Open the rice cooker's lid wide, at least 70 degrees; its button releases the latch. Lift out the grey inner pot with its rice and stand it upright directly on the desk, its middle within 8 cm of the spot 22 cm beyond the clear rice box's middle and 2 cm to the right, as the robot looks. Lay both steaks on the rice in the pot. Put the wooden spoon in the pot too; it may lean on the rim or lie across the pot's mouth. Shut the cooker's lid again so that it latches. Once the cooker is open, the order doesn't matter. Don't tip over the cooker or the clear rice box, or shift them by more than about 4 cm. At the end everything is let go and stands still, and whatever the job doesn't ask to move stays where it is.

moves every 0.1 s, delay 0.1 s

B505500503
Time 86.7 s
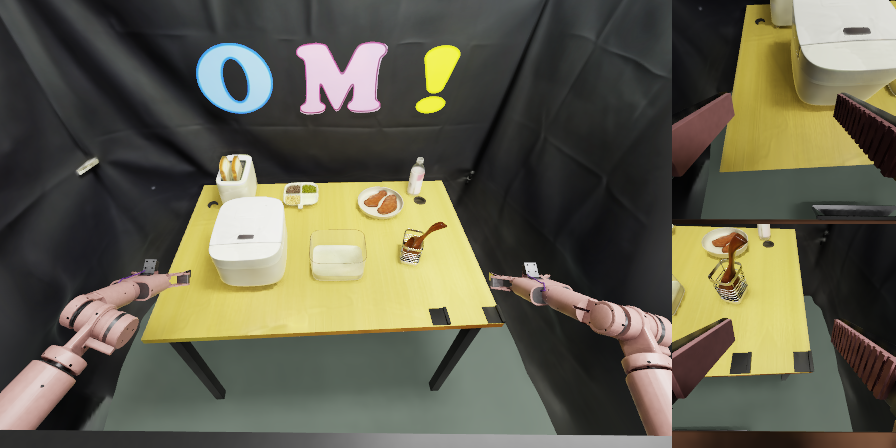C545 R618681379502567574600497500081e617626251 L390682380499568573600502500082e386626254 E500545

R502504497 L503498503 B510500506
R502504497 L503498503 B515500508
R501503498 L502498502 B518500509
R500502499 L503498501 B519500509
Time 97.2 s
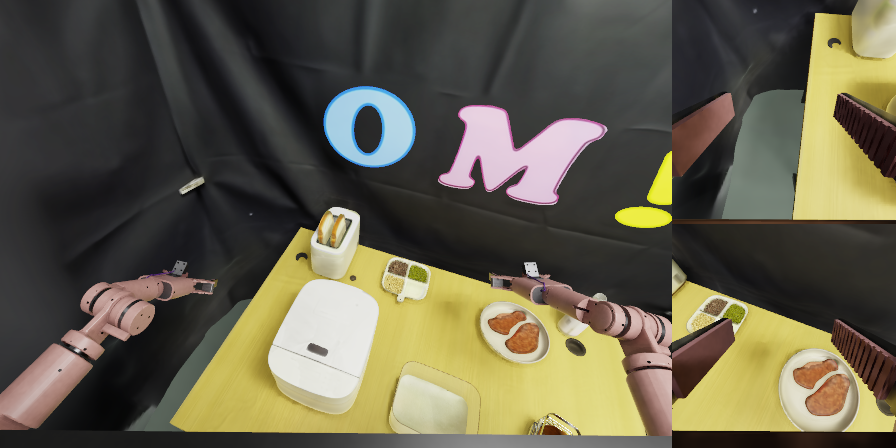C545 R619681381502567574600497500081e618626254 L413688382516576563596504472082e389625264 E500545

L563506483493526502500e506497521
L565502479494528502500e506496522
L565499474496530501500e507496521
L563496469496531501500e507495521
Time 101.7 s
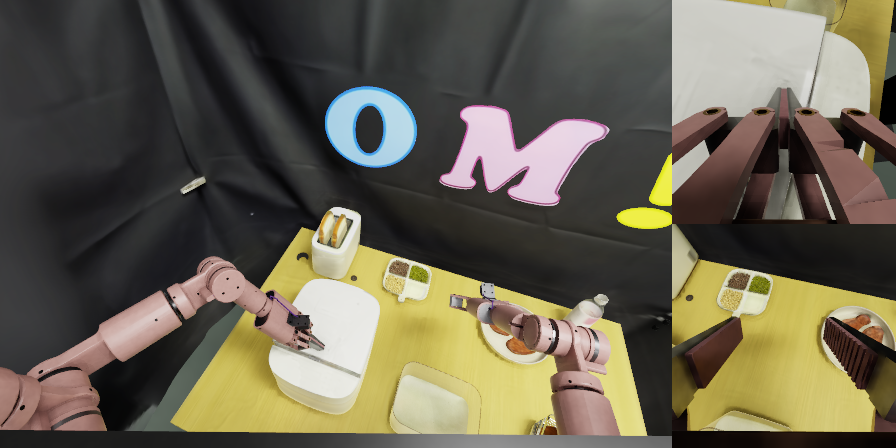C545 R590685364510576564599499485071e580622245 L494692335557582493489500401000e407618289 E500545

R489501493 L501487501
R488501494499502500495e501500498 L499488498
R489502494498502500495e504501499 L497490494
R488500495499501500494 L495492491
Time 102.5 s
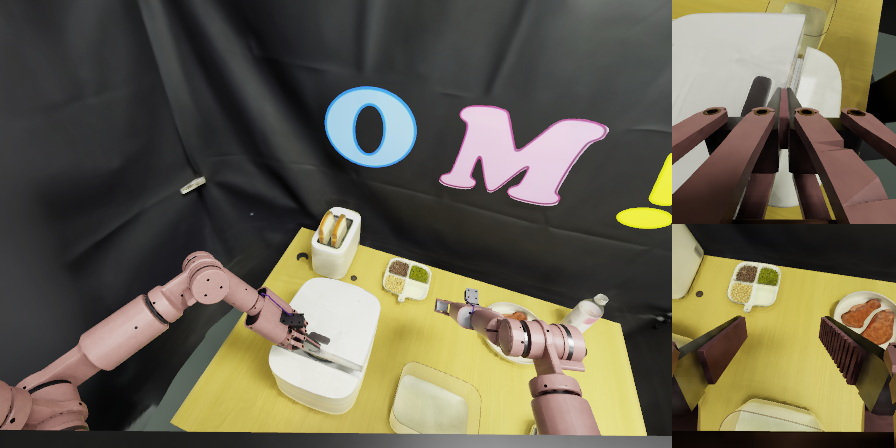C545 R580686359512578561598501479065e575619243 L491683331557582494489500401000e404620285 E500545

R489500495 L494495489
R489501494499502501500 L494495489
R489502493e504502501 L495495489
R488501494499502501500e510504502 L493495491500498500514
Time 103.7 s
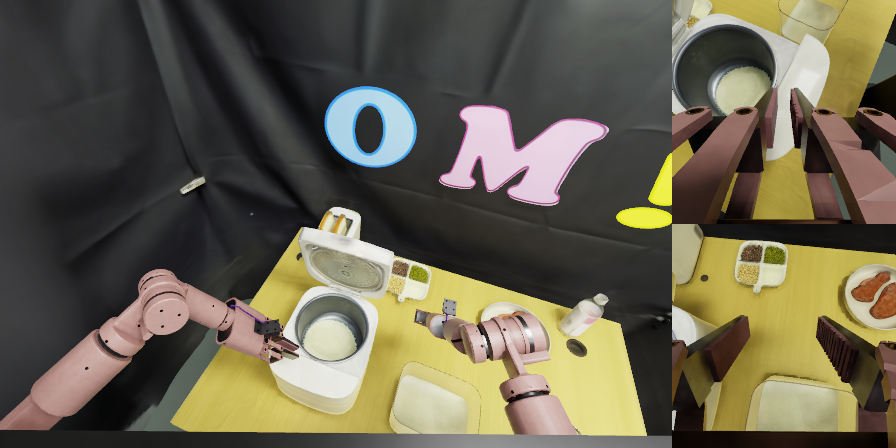C545 R567687351515582555596501473060e573618243 L479679327556583505510499401013e398625271 E500545

R488501493e510505508 L491502509499490501506
R490500495499501500500 L492503510499490500508
R490501495 L493504511500490500505
R488501495498501500495e502502507 L495504511499489501507
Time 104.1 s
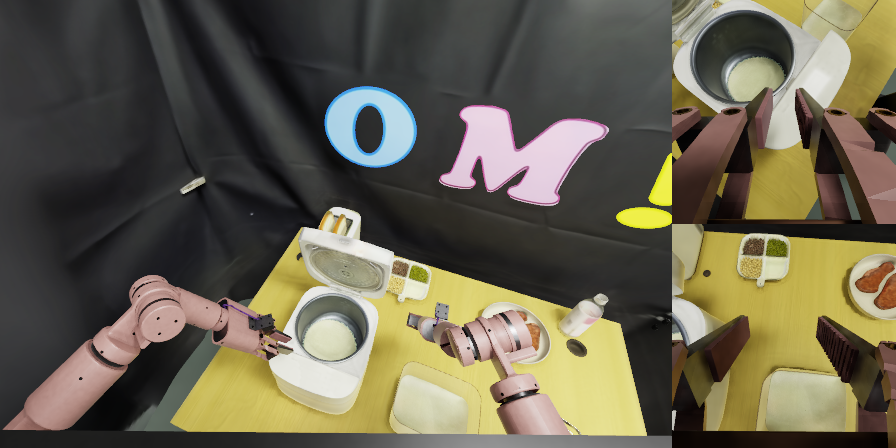C545 R562688348516583553595501470060e574618244 L475680331553584513525499403022e399626267 E500545

R488502494498502500495e506503509 L497504511499490501505
R489500497500501500495 L498504512500490500506
R488501496499501501500 L499505512500490500500
R488502496 L500506512499491501505
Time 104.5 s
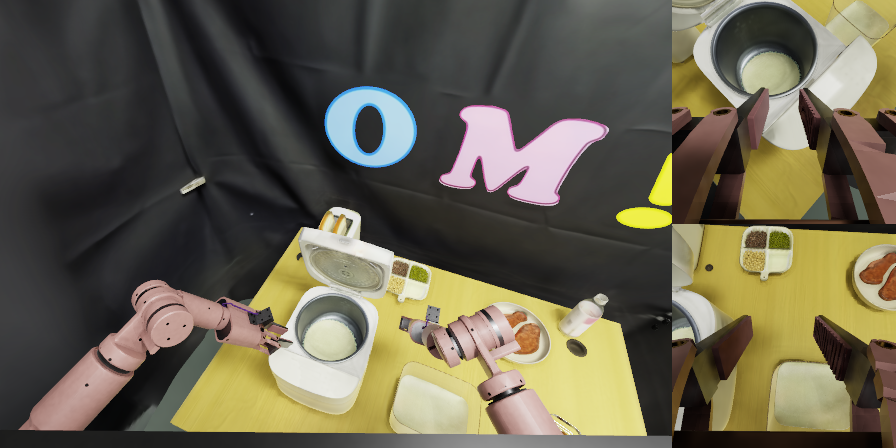C545 R557688346517584551595501468055e574618246 L474682337550584521541499409028e402626264 E500545

R488501496499501500500e504502510 L501505512499492501500
R488501497e506503513 L502505512500492500500
R488501500500500500500 L501505512500491500500
R488502499499501500500 L501505512499491501505
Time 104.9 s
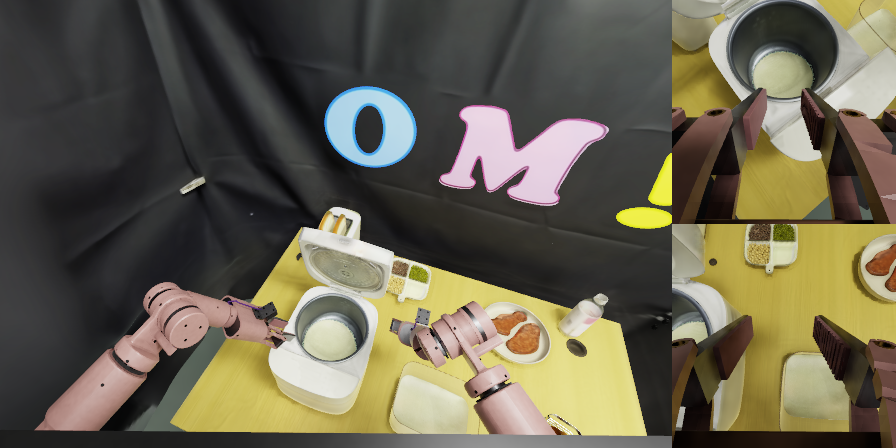C545 R552689344517585550594501466055e573618249 L474684342546585527553499415031e407626263 E500545

R487502498 L501505512499491501505
R487501499499501501500e502501513 L502504513500491500505e502499504
R487502499e505502516 L501505512500491500500e499500505
R488501502 L500506512500492501500
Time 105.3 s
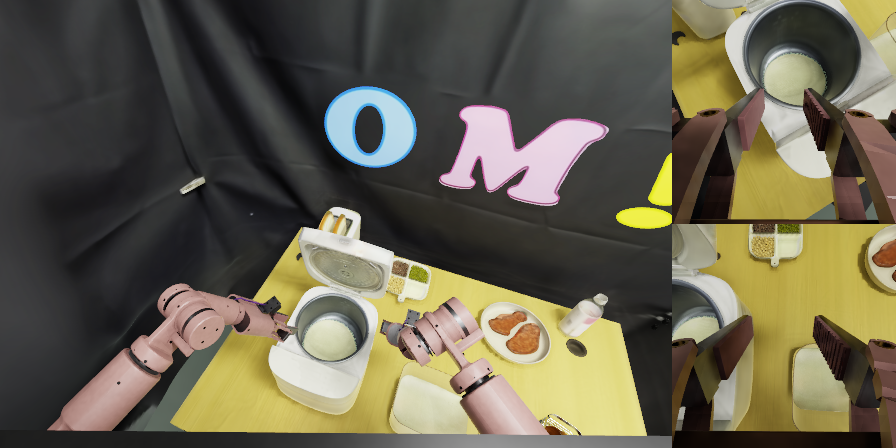C545 R546690343517586548594501465055e572617253 L474687348541585532565498424036e411625263 E500545

R488502502500501500500 L501505513500492501500
R487503502 L502504512500491500505
R486502502e499498516 L502505512500491500505e502499508
R488502502e502499518 L501505512499492501506e499499512
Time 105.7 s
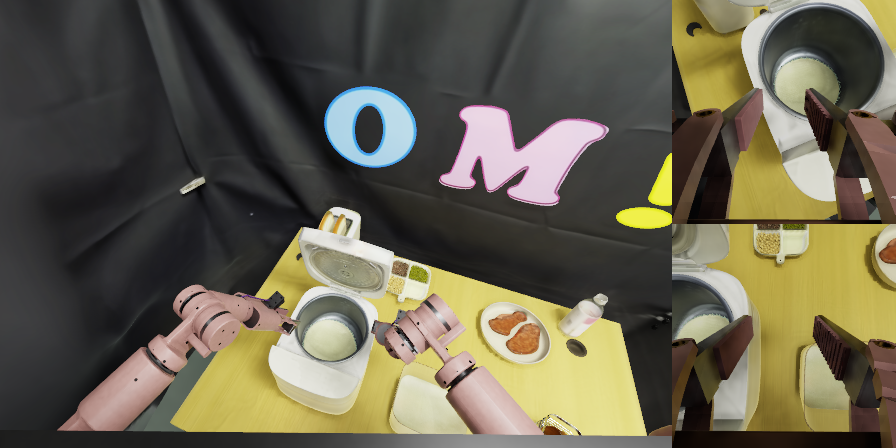C545 R541691344517586547593501464055e570616257 L475689353535586538574499433039e415624265 E500545

R490501505 L500505513500492501500
R493501502 L501502508500495500500
R494502501 L500502506500496500500e497499508
R492502503e500498514 L501503509500494500500e496499511
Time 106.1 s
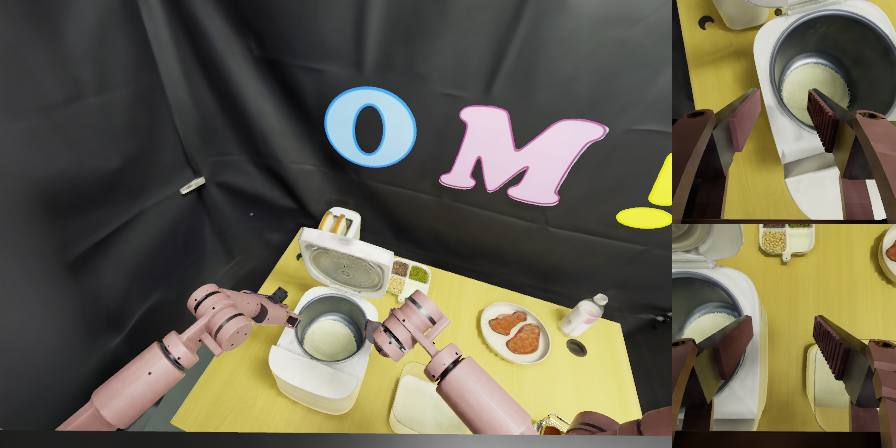C545 R537692345517586547593501464055e569615262 L475691357531586541581499441043e416624268 E500545

R492501503e501498516 L500503508500495501500
R494500504 L500502507500496501505
R494501503 L501503507500495500505
R494501502 L501503507500495500500e498498510
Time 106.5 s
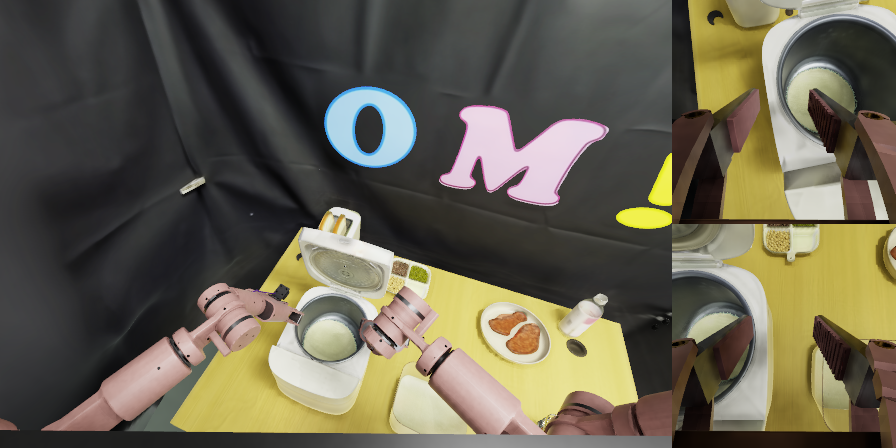C545 R534693346518586547593501464055e569614266 L475692360527586543585500447045e416623271 E500545

R495501502 L501502505500496500500e494499512
R495501502e501497513 L500501506500497501500
R495501502e502497514 L500502505500497501500
R496500503 L500502505500497500500
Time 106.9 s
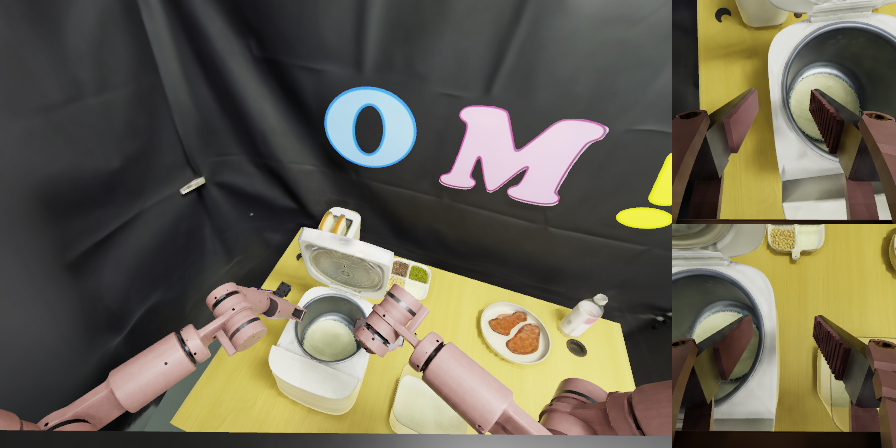C545 R531693347517586547593501464055e568613269 L475693363523587544588500453047e416622274 E500545

R496501502 L500502504e497499508
R497501501 L501501504500498500500e495499509
R497500501 L500501504500497500500
R498500501e502498510 L500500503
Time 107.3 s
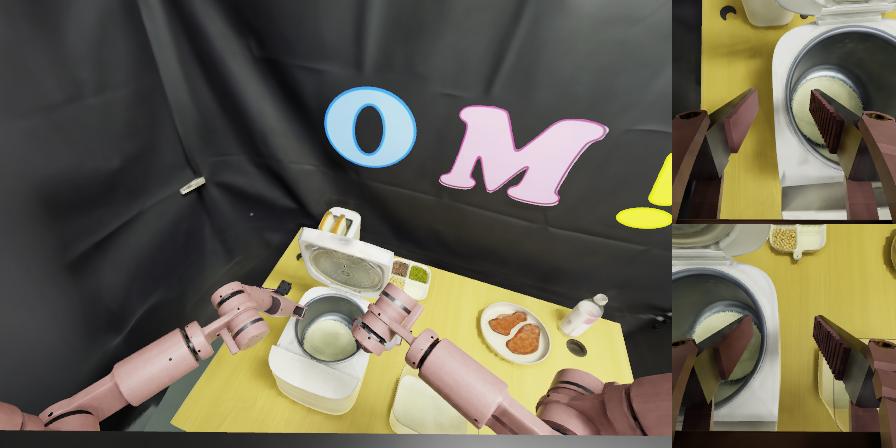C545 R530694347517586547593501464055e568612271 L475694365522587545590500457047e416621277 E500545

R498501501e502498511 L501501502500499500505
R499500503 L500501502500498501505
R498500501 L500501502e496499508
R498500501 L501501502500499500500e493499509
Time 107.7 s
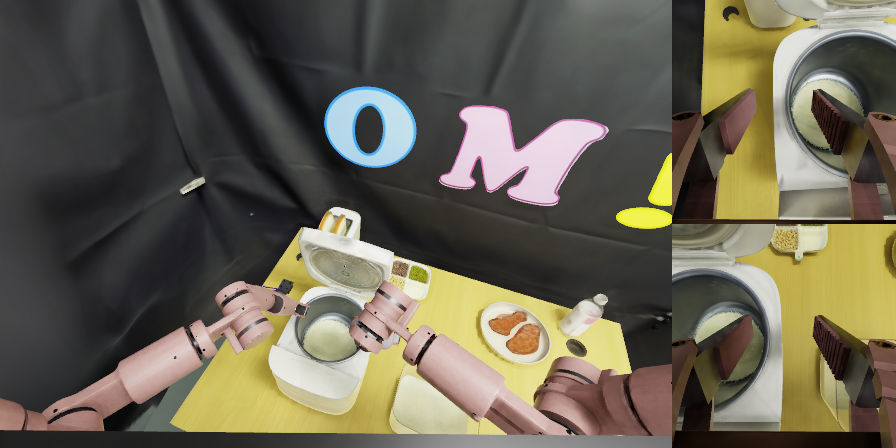C545 R529694348518586547593501464055e568611273 L476694366520587545591500459050e417621278 E500545

R497501501 L500501503500499500500
R497501501 L500500503500498500500
Re501497509 L500500503
R498500501e502497510 L501501502500499500500
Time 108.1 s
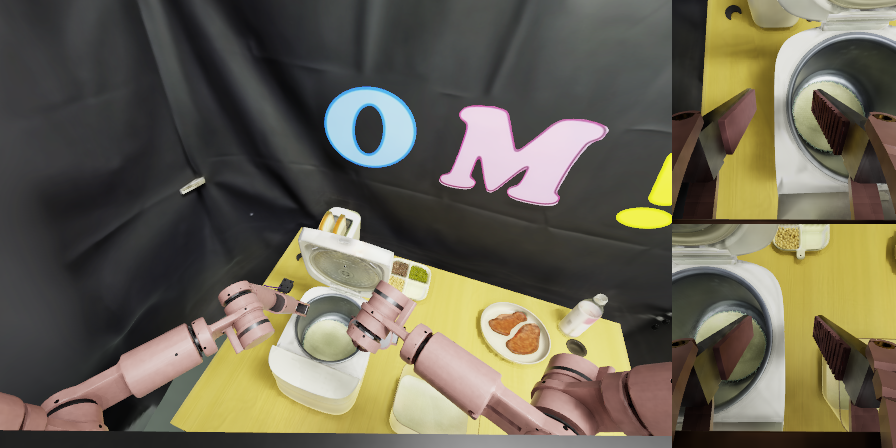C545 R528694348517586547593501464055e567610274 L476694367519587546592500461050e416620280 E500545

R498500502 L500501502500498500500
R498500501 L500501502e496499506
R498500500 L500501502500499500500e495499508
R498501500 L500500502
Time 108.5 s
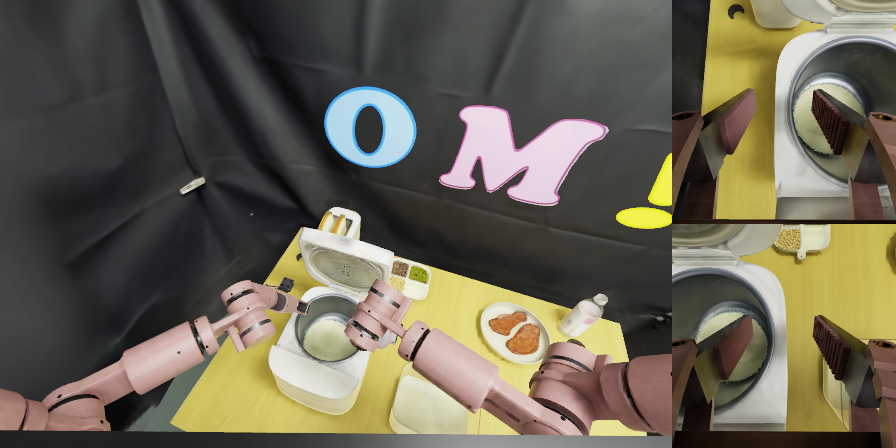C545 R528694348518586547593501464055e567610276 L475695368518587546593500463050e416620281 E500545

R499501500
hold
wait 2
R500505500497500501500 L500506501
R500510500495500502500 L500511501
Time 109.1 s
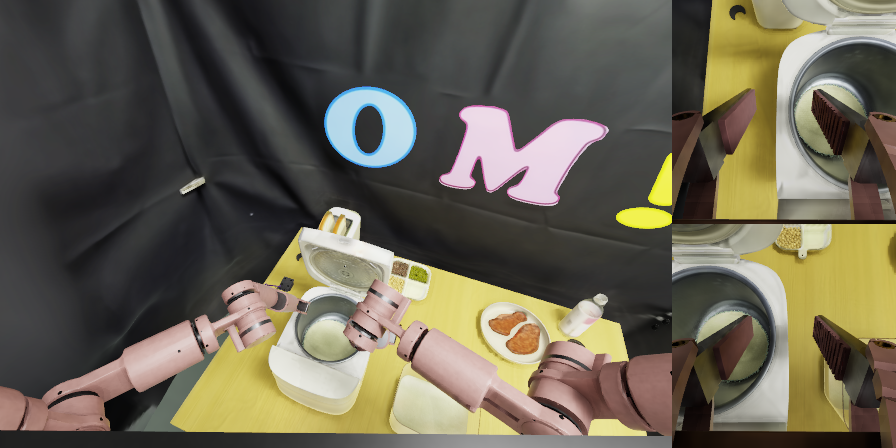C545 R527695348517587547593501464055e567609277 L476695368518587546593501463050e415620282 E500545

R500512500496501501500 L500512501
R500513499496501501500 L500512501
R500512500495500502500 L499512501
R500512500495500502500 L500512500
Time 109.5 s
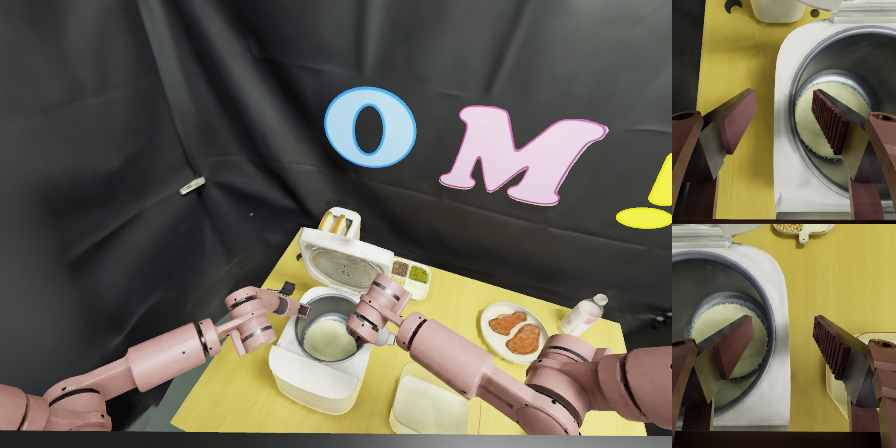C545 R526700348515590541593501463055e566607280 L476700368518587546593500463050e416619283 E500545

R501512500496500501500 L500512500
R501512499497500501500 L500511500
R501512499497500501500 L499511500
R501512500497500501500e500493513 L499512500e498498507
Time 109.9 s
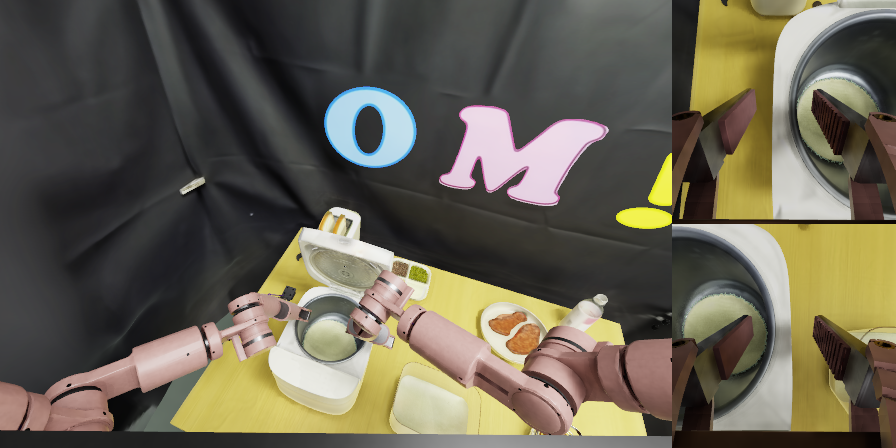C545 R526705348513593535593501463055e565605283 L476705368518587546593500463050e416619284 E500545

R501511500497500501500e499492514 L499512501e498497508
R501511501497500501500 L499512501
R500512500497500501500 L499512500
R501511500497500501500 L499512500
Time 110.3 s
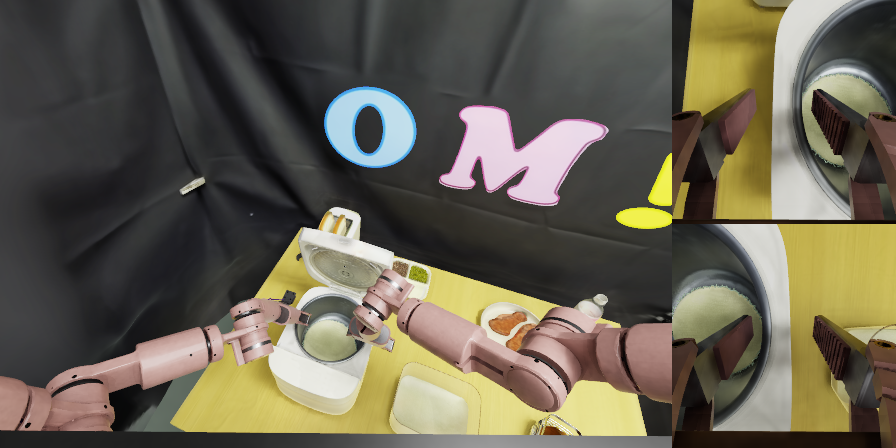C545 R527711348511595531593501463055e564601288 L475711368518587546593500463050e416618286 E500545

R501511500497500501500 L500511501
R500512500497500501500 L500511501
R500507499499500500500 L499507501
R501503501503500499500 L498504500
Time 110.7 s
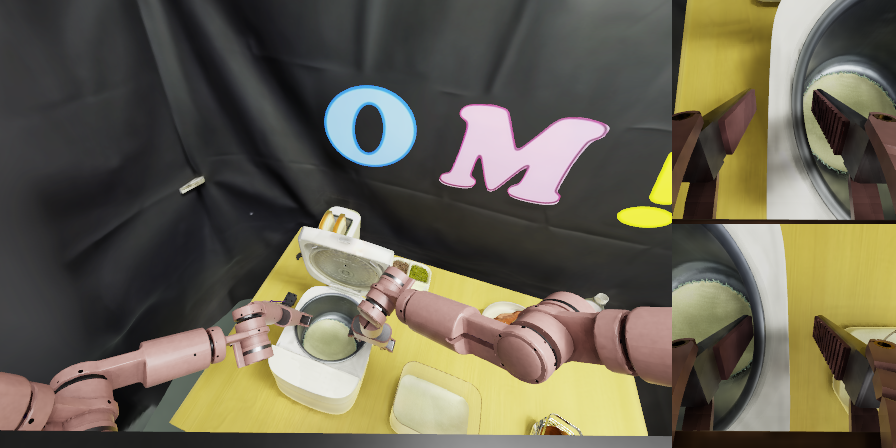C545 R527714348510596527593501464055e561596292 L476713369518587546593500463050e417617287 E500545

R503500500507500498500 L498501500
R504500499510500496500 L497501501
R504502497512499495500e494505483 L496501501
R504500498514499495500 L496500502
